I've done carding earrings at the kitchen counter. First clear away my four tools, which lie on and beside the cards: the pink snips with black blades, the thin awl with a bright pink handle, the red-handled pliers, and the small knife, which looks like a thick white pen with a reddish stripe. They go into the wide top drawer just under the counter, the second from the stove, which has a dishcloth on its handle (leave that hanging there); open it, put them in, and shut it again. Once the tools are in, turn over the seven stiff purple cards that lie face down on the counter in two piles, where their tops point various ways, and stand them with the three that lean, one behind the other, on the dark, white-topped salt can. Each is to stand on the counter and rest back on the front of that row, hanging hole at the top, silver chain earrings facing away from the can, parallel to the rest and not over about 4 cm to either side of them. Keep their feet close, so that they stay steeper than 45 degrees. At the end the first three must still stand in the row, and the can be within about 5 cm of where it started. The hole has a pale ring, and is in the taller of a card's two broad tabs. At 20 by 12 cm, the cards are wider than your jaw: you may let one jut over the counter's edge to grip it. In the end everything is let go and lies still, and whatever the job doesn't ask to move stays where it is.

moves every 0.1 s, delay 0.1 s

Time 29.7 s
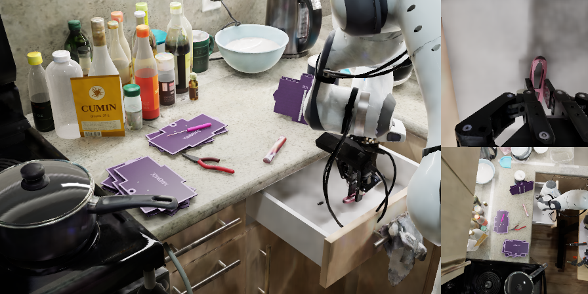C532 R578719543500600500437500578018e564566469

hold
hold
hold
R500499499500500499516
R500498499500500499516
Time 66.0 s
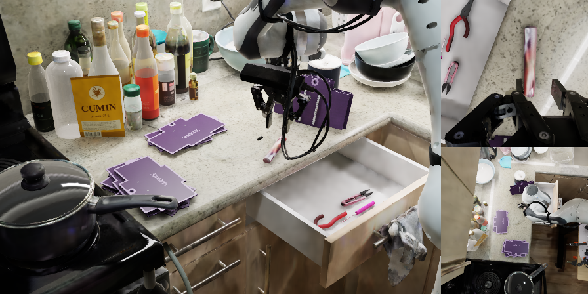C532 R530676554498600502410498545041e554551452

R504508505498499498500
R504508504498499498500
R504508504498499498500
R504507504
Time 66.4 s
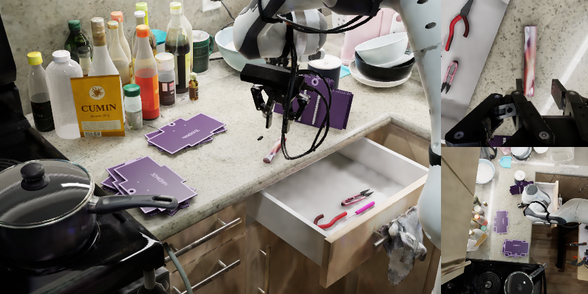C532 R530677555499600501410498544041e554552453

R503505504
R501502503
R500500501
hold
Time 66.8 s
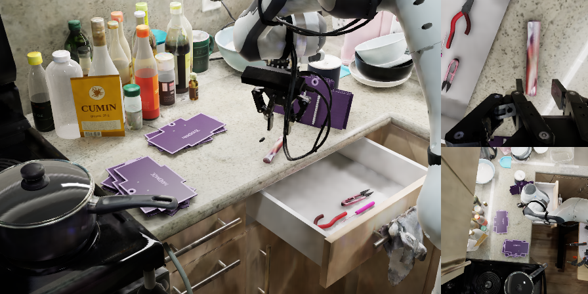C532 R531679556500600500410500543041e554553455

R500498499
R500499498
R500499498
R500499498
R500499498
R500499498
R500499498
R500499498
R498506493
R496514487
R495521483
R494525481
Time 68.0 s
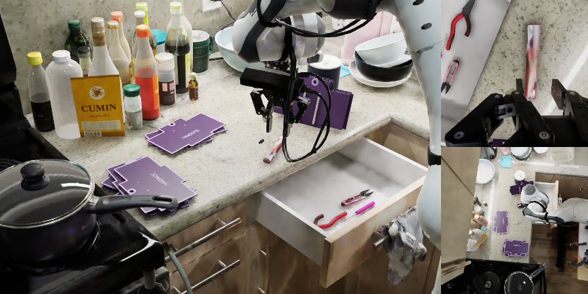C532 R530681553500600499410501543041e553554455

R495524488
R497523494
R498518499
R499514502502502501500
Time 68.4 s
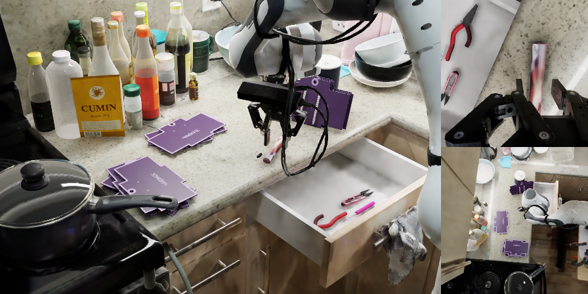C532 R529687549501600498409502542041e552554455

R499510503502502501500
R498507504502502501500
R498505505503502501500
R498504505503502501500
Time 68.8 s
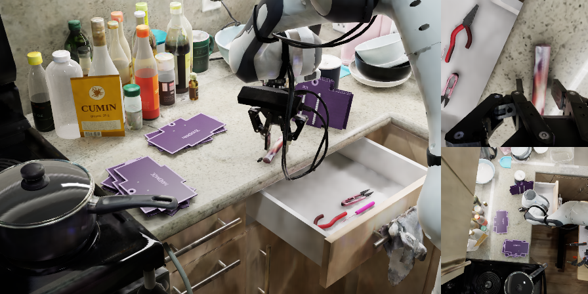C532 R529688549501600498409502542041e552555455

R498505505503502501460
R498506504502502501460
R498506502502502501464
R498505501501501501473
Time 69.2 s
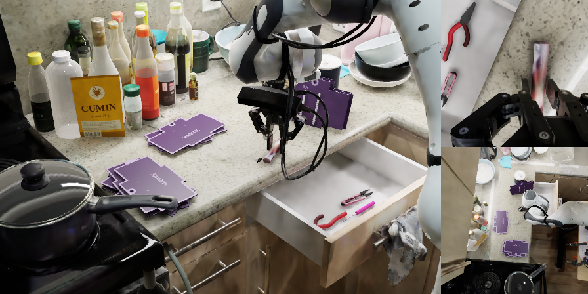C532 R529689550501600499410501543018e552555455

R498503501501501501483
R498503500501501501483
R498480500501501501483
R499456500
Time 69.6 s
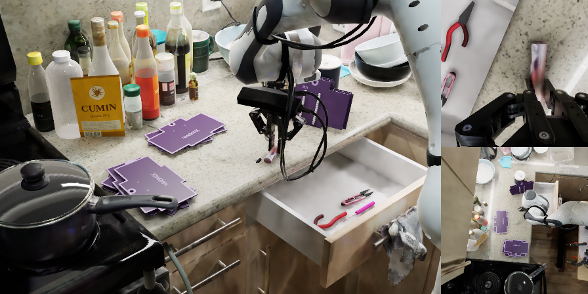C532 R529689550500600500410500543018e552555455

R499457499
R502463497
R505477494
R507488492
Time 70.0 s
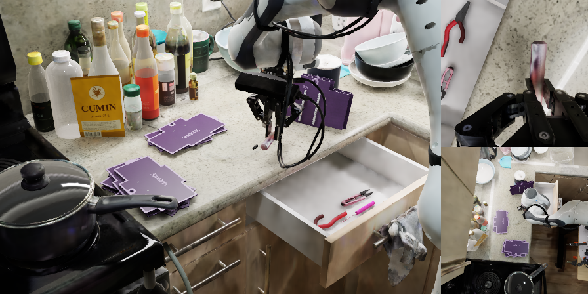C532 R527679552498600502410497544018e553552453

R508494491498500498490
R507495492498500498490
R506494494
R504493496
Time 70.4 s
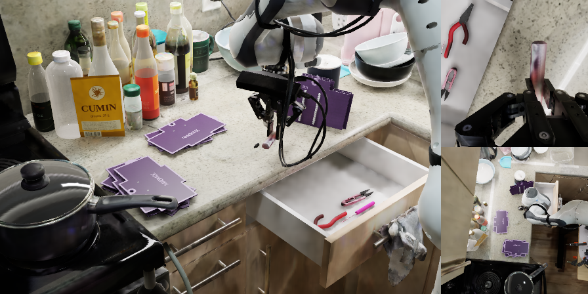C532 R528679551499600501410499544018e553551452

R502494498
R501497499
hold
hold
